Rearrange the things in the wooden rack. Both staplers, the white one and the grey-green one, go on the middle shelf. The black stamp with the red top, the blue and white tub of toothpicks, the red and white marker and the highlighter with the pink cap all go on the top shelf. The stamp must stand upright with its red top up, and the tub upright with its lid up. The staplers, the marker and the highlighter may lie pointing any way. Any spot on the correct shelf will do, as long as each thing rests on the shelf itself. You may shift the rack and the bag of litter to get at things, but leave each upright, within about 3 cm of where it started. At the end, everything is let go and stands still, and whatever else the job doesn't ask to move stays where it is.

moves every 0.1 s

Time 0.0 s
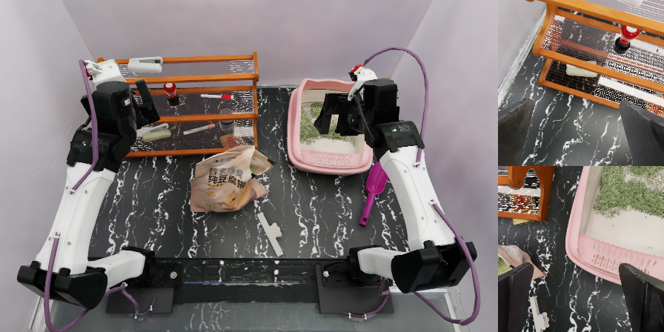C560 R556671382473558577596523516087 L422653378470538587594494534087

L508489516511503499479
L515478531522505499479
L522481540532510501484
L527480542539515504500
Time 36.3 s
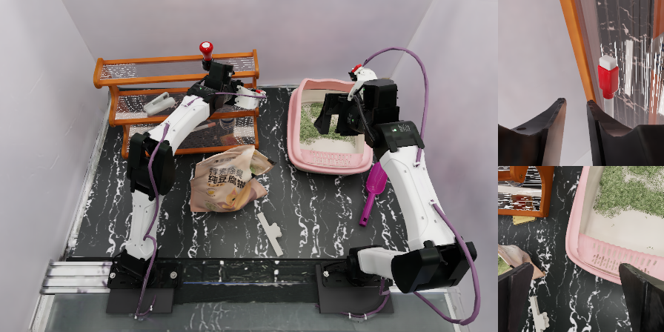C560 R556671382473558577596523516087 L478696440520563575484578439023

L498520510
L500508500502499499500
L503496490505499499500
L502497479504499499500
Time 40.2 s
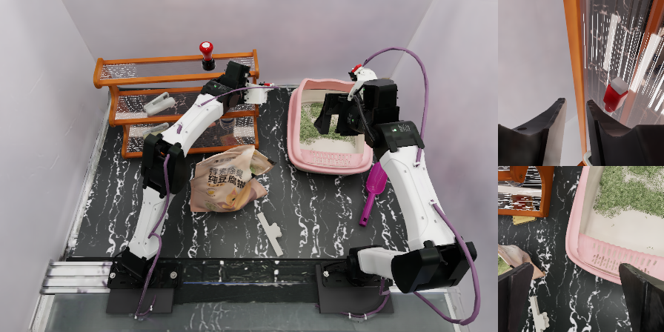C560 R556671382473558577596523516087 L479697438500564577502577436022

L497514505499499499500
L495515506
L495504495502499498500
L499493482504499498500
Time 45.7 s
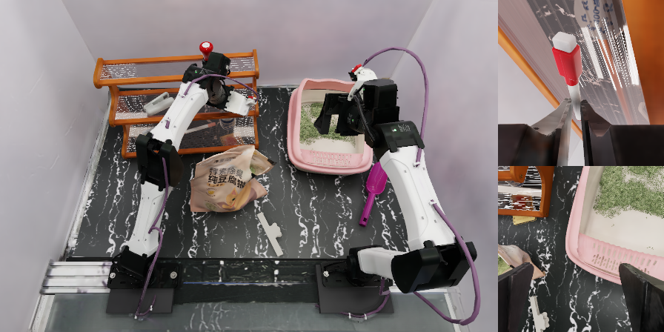C560 R556671382473558577596523516087 L470703432508587549469549418010

L497503495497500501495
L496505492496500502495
L495508490494500503491
L496505490493500503491
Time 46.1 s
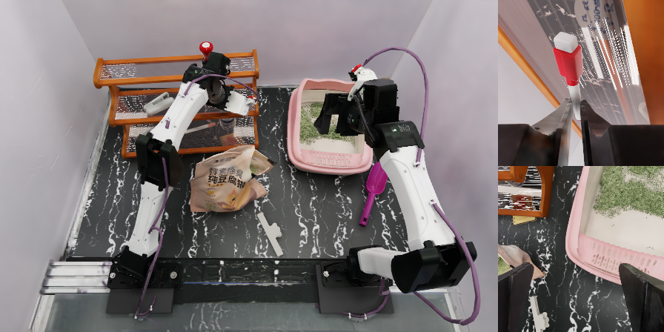C560 R556671382473558577596523516087 L470703432508587549469549418009

L497502490493499503491
L499495486495500501491
L501491485497501500492
L501495485497501500492
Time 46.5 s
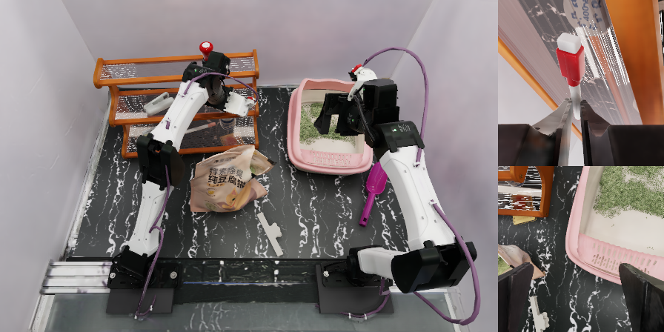C560 R556671382473558577596523516087 L469703430507589545468545417009

L503488489
L502488492
L502489493
L502489494
L503489493
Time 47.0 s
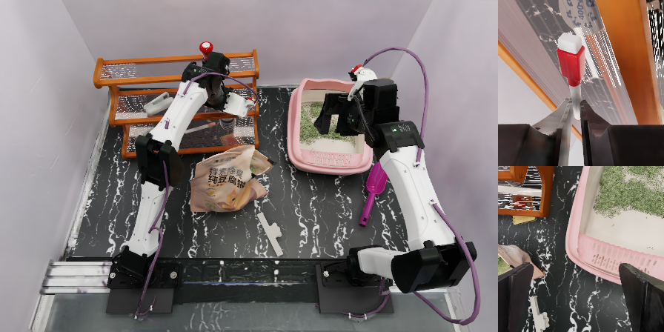C560 R556671382473558577596523516087 L469702429507589544468544416009

L502488494
L501490496
L501494498
hold
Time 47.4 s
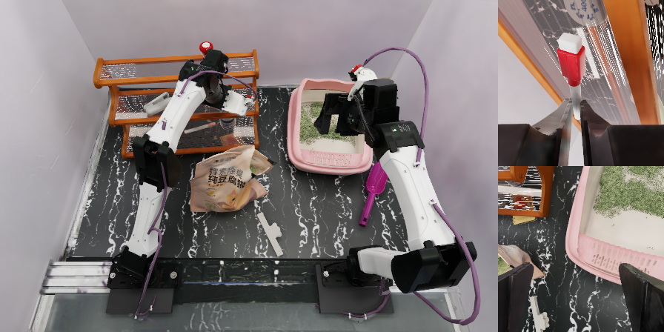C560 R556671382473558577596523516087 L468699428508589545468545417009

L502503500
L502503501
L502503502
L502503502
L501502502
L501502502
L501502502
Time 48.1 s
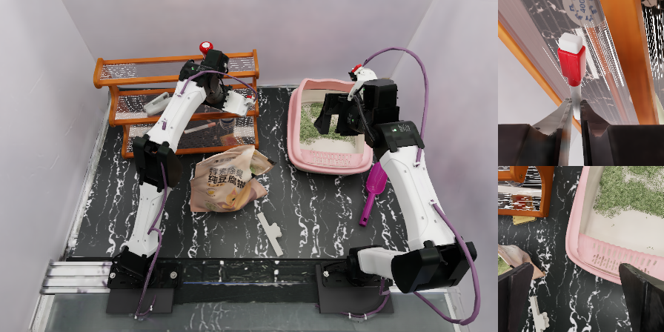C560 R556671382473558577596523516087 L468699428508589545468545417009

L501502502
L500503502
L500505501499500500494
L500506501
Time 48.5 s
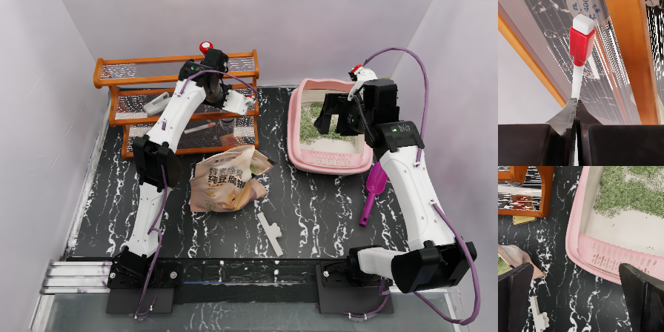C560 R556671382473558577596523516087 L469698428508588546469546417000

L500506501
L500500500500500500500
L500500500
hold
